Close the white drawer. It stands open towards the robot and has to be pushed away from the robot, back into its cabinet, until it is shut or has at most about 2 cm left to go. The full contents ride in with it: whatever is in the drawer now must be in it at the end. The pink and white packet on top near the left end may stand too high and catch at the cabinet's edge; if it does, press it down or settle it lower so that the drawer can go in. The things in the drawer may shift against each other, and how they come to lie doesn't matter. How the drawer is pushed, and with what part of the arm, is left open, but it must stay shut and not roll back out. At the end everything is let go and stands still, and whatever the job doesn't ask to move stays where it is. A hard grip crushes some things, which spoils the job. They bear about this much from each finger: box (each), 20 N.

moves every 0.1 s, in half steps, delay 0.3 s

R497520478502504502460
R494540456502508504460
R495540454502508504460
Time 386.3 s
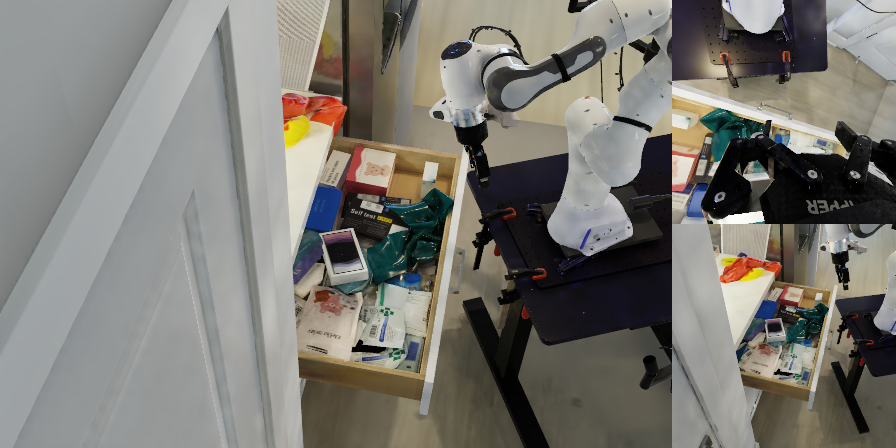C551 R593909607524594477511474404087e694821640

R495550444504510506460
R491556439504512506460
R490564431504514508460
R493554444502512506460
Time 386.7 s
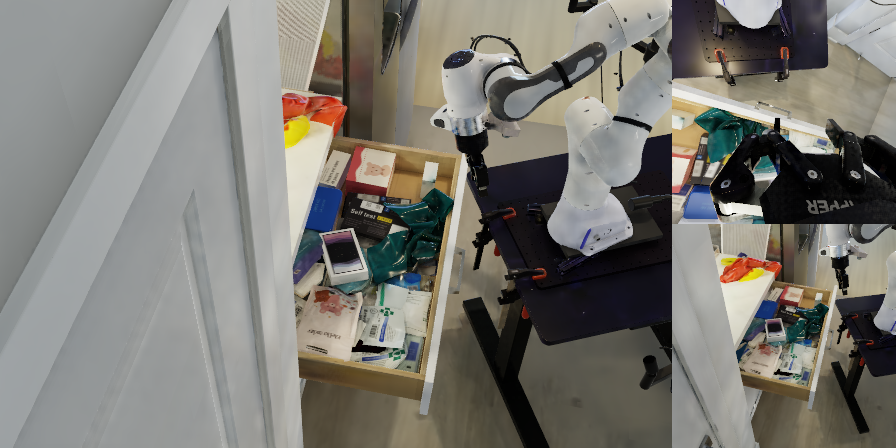C551 R593914603522595477510475404061e693821639

R495558444502512506461
R493562444502514506470
R493570438504516508480
R495560450504514506488
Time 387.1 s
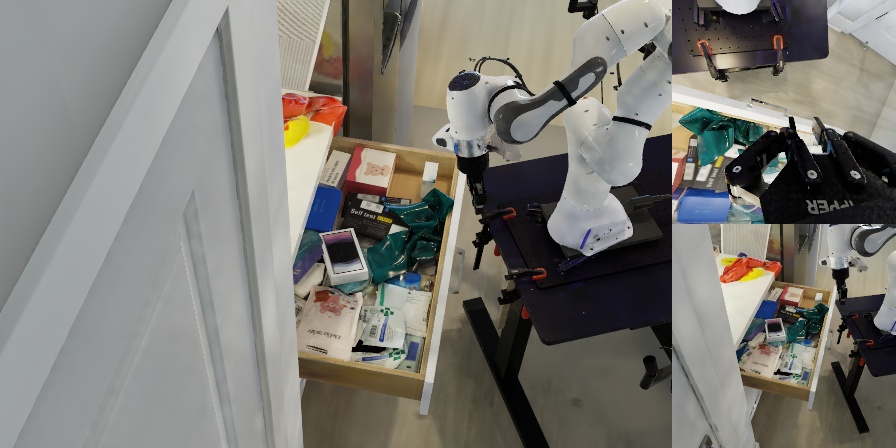C551 R592922595518596479507477403025e691820638

R497564450504512504500
R495568450502514506500
R495576444502516506500
R497564454502512504500
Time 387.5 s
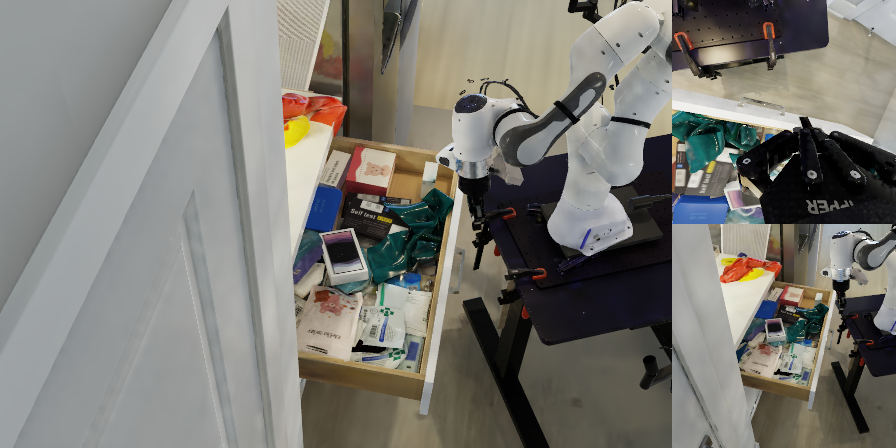C551 R591933587513597480502479402000e686818636

R498568456504512504500
R494574456504514506500
R495582452504516508500
R496570460504512506500
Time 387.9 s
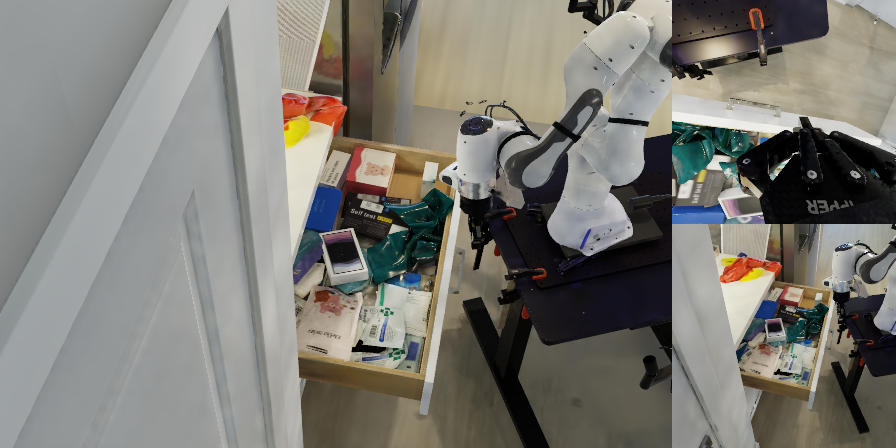C551 R591942580509598481498481402000e679817632

R496574460504512504500
R494578460502514504500
R492588458502516506500
R496576466502514504500
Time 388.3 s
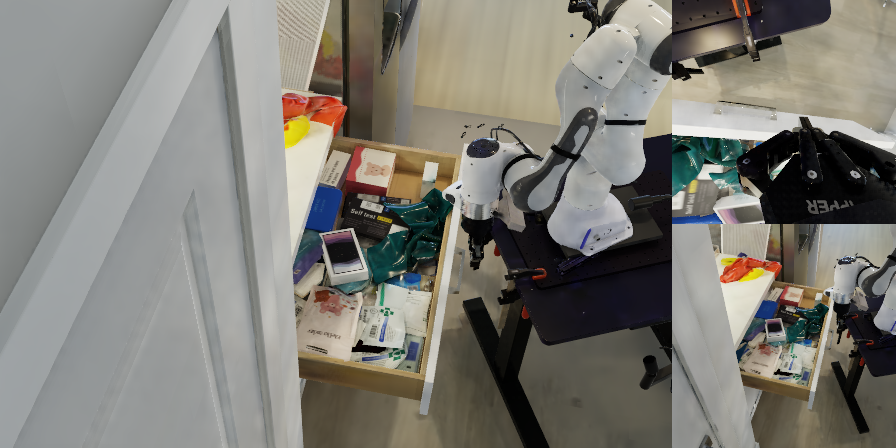C551 R591953574504598483494483402000e670816627

R492580467504512504500
R486584467504514506500
R482590465504514506500
R484572469502510504500
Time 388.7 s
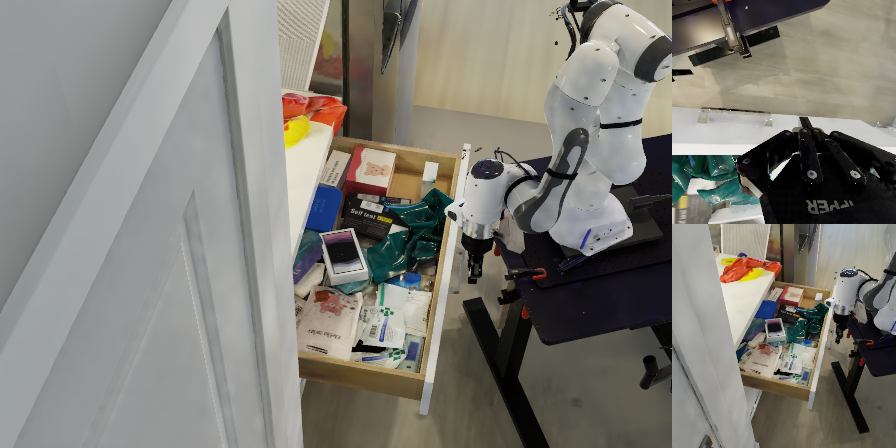C551 R590964570500599484489484402000e658816620

R475570473502510504500
R463568476502512504500
R455556483502510504500
R450546491502510504500
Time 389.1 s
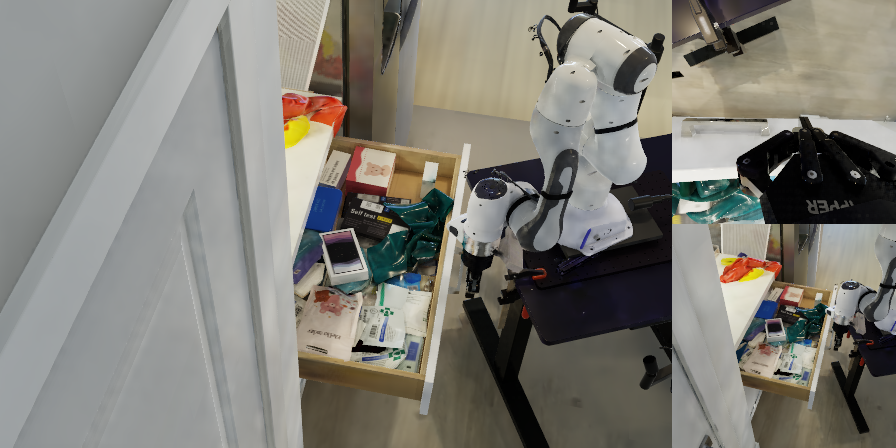C551 R589975567496599486485486402000e646819614

R450530497502508504500
R450518499502506504500
R452508499
R454504501
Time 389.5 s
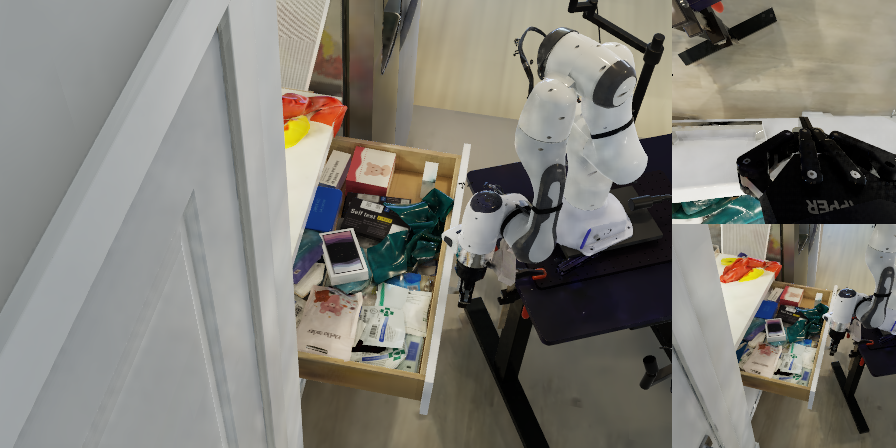C551 R584981566494599487481486403000e637823609

R454502503
R452502505
R441502511
R425500514502500504500
